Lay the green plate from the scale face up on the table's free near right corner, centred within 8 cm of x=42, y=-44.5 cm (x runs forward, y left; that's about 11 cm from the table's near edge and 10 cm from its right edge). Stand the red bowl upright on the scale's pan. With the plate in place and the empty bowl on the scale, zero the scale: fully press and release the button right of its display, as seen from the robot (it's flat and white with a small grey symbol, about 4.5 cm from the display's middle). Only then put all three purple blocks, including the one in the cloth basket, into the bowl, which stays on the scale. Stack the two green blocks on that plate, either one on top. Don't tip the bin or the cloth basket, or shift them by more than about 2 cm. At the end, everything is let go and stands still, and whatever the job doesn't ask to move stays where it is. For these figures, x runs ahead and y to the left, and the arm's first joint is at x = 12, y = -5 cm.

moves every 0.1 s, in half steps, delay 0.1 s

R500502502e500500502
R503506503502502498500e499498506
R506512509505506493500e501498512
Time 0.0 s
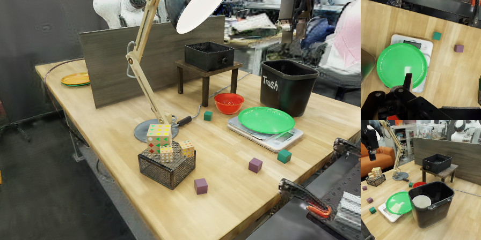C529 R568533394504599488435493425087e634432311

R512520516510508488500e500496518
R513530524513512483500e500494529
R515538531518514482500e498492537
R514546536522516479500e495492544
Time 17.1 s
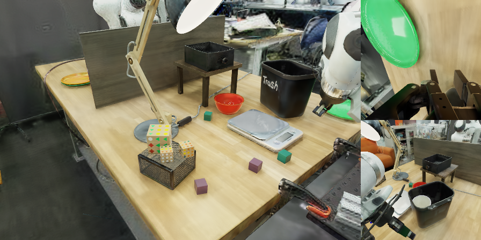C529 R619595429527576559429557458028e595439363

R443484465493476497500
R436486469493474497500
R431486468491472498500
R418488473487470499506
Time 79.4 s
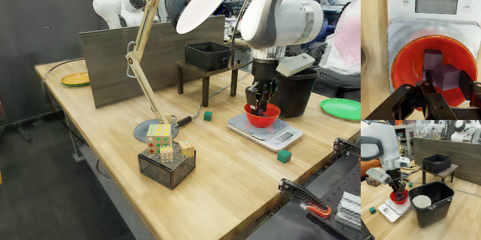C529 R561590418500600500423500436039e589436350

hold
R497472503500500502500
R497442503
R488420513501484512510
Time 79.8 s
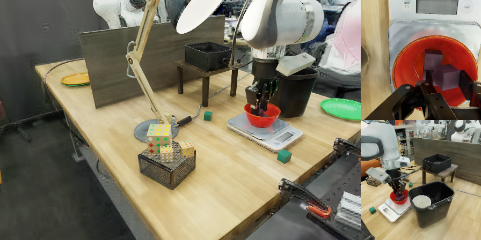C529 R562589418501600500423501436039e590435350

R478406519501472524510
R465412528501462531518
R459420538501456533510
R451438548501452531514
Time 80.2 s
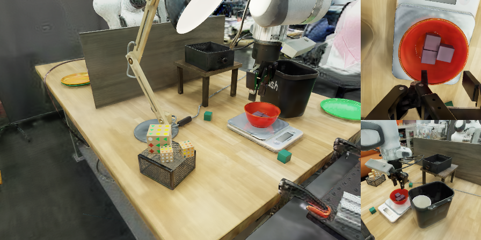C529 R558576422491600500434494425059e601432347

R443454558500450529505
R434478564503448524505
R429498569507448521500
R425530570512448518500
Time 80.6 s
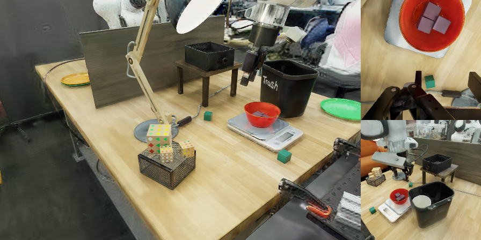C529 R550568427477597497452486413065e603431347

R425558568518450517500
R446560553514464509500
R453578545516468507500
R454588541518472508500
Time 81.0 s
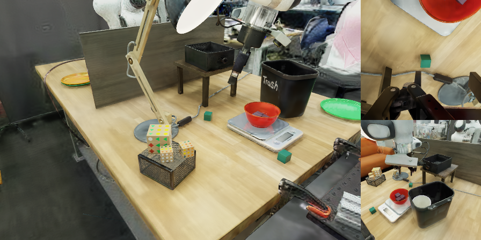C529 R540571433468595497473488404065e593435351

R452590541521472512500
R470576539518482506500
R479574535515486503500
R483568533513490503500
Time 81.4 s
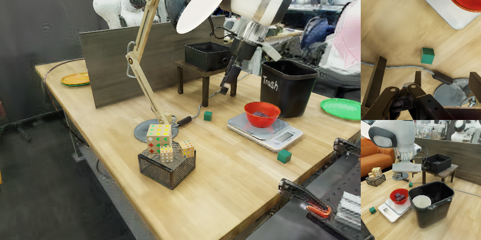C529 R534579435463593498485492401065e585440356

R482564529513492503500
R485562526513494503500
R489560523513496501500
R491554523510496500500
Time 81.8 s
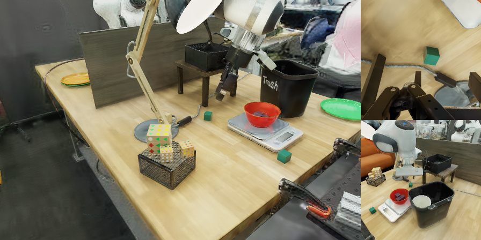C529 R531585437460592499490495401065e581443359

R494550520510498500500
R496548521510498500500
R496546519508498500500
R498548519508498498500
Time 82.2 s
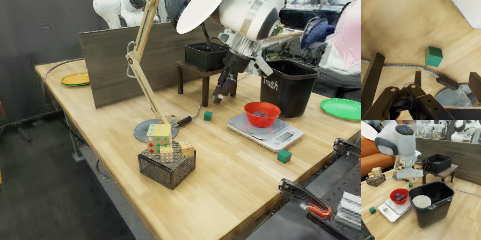C529 R529588437459591500492497400065e578446361

R500542518508498498500
R501538516508500498500
R505534515508500498500
R505530513508502498500
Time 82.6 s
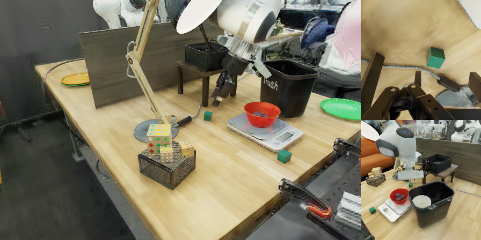C529 R528590438459591500493497400065e577447362

R507530513505502497500
R507528513505502497500
R506526511
R504520509
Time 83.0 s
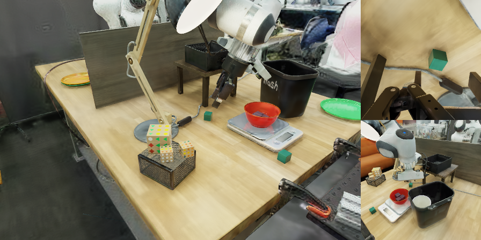C529 R528592439459591502492499400065e577448363

R501512506
hold
R498496500
R500494498
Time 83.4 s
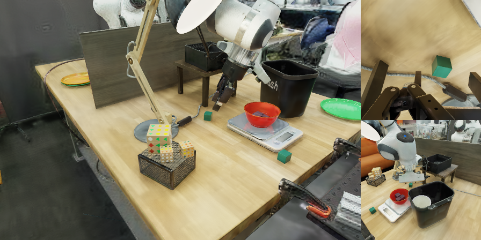C529 R529594440460592503492500400065e575449365

R500494498
R501494496
R501494496
R501494496
R501494496
R501494496
R501494496
R501494496
R501496496
R503498495
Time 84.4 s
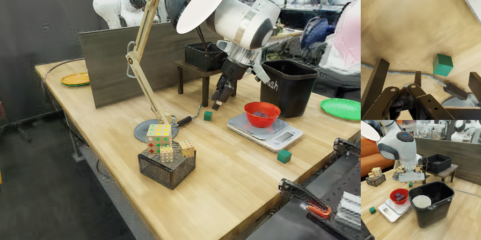C529 R528594440460591503492500400065e576449365

R503500495
R505500495
R503500495
hold
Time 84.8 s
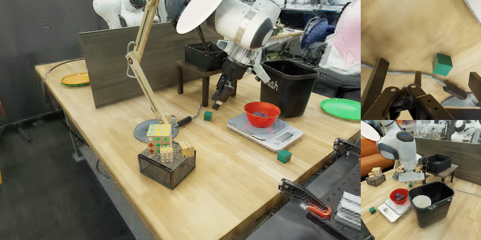C529 R528594440460591503492500400065e576449365

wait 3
R491520498
R485534497
R483540498
R482550502
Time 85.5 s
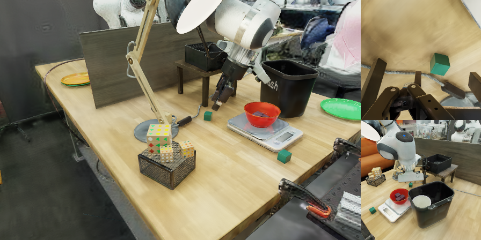C529 R528594439459591503492499400065e576449365

R484552510
R481550516
R480546523
R483538524
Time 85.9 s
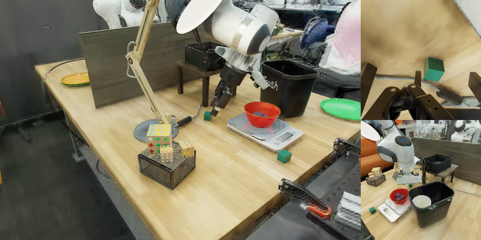C529 R526598436460591502492498400065e574451365

R485538524
R485536524
R485538524
R485538524
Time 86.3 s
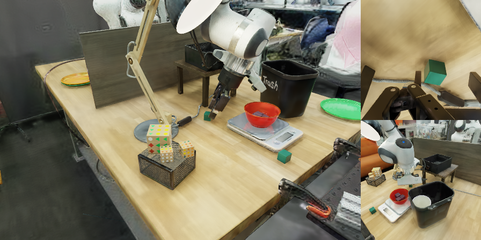C529 R525601437460592502492498400065e572453366

R487534523
R488530521
R490526521
R490522521
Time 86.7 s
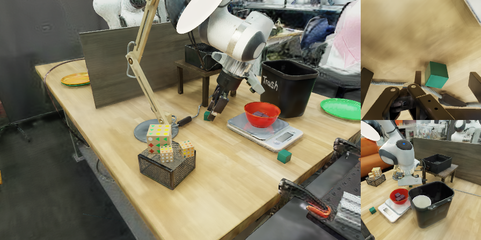C529 R524602437460592502492498400065e571454367

R492522520504500501460
R492522520504500501460
R494520518502500500460
R497516513502500500460
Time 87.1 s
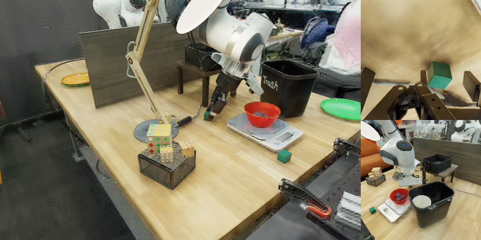C529 R524604438459591503492500400047e570456368

R498510509500500500460
R497502503500500500467
R500498498500500500474
R501498496500500500474
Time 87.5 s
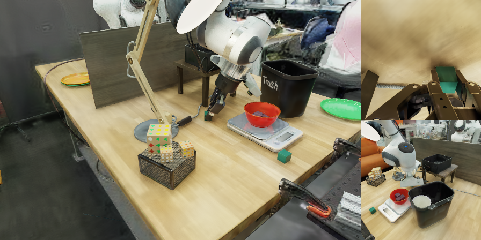C529 R523605440460591503492500400025e569457369

R501498496500500500474
R501498496
R501498496
R501498496
R501498496
R501498496
R501498496
R501498496
R501498496
R503498495
R503498495
R503498495
R503498495
R503498495
R503498495
R503498495
R502498498
hold
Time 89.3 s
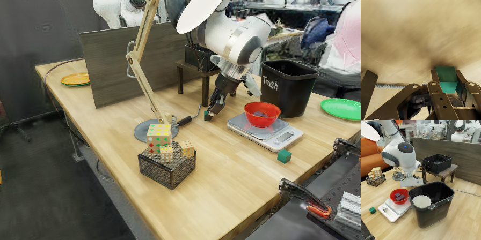C529 R523605440459591503492500400025e570457369

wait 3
R500468502
R500438502500502500490
R508392507500510502490
R514356509501518504490
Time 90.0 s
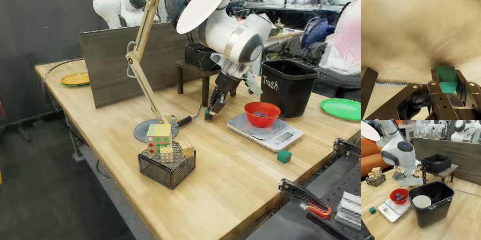C529 R524603439460591504492500400025e571455368

R534338515502524508490
R551336517500528508490
R575350526500534510490
R592364535500536510490
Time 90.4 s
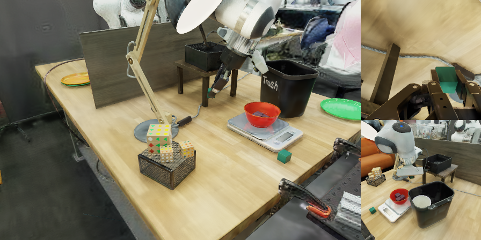C529 R527582444457590510481502402025e581444361

R592392537500534508490
R586416536500532508490
R578432538501530506490
R555454529501522504490
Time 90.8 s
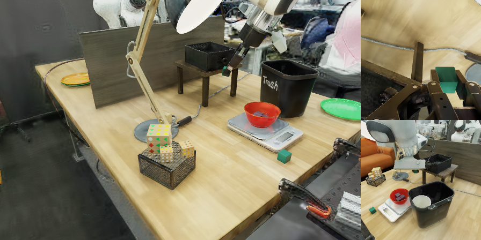C529 R542565450455587520464503407025e594435354

R555462537501522504490
R561464544501526504490
R572462556501528504490
R557466547501524504490
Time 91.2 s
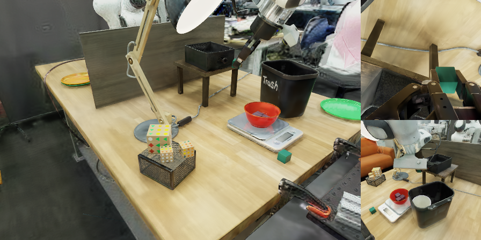C529 R551561455457586526454503411025e599434353

R561468552501524504490
R562470556503526505490
R570470565503530505490
R555474555503526505490
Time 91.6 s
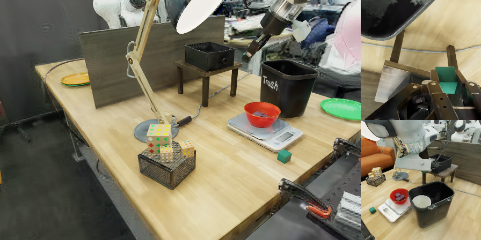C529 R559559460458585531445504416025e601433353

R553474564503528505490
R552476577505532505490
R557476590505536505490
R542482577505528503490
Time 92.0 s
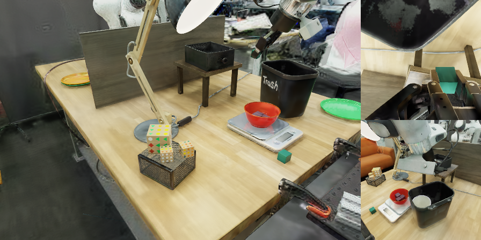C529 R568556466461584538435504424025e603433354

R544490587504530501490
R547498594504536501490
R546502598504538499490
R550508608504542499490
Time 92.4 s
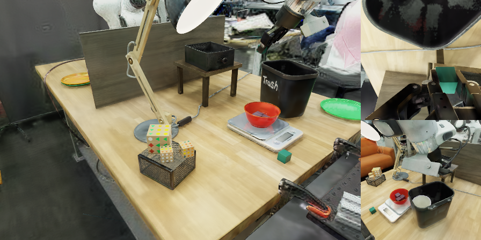C529 R575554474466583545425505434025e602434356

R554512613503546497490
R543510603503538497490
R547516602503542497490
R551518603503548497490
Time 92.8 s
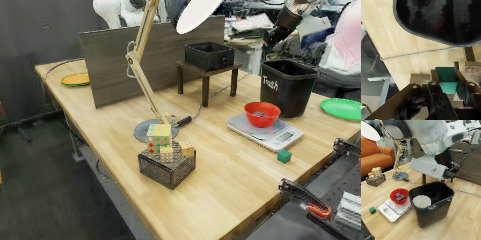C529 R583555484476583551414506449025e597437361

R562522597503554497490
R567526590501556496490
R574526568499556494490
R580524548499554494490
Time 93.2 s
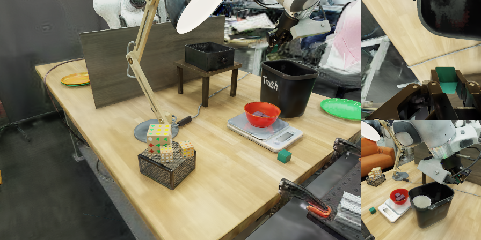C529 R594559492491583554403505476025e590443367

R581518523499550494490
R580514503499546496490
R576508489499540496490
R574506473497534497490
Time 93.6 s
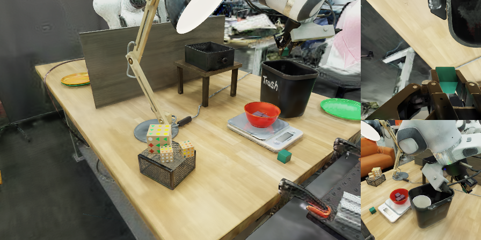C529 R605563492503585553400506497025e585446369

R574504465498532498490
R574502457498530498490
R555498469498522498490
R550496466498520500490
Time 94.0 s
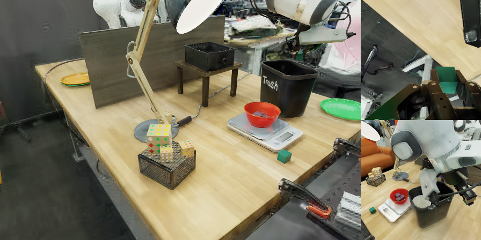C529 R619566484513586549401507514025e584446368

R549496463500520502490
R556496455498522502490
R542492466501516504490
R541492464501516504490
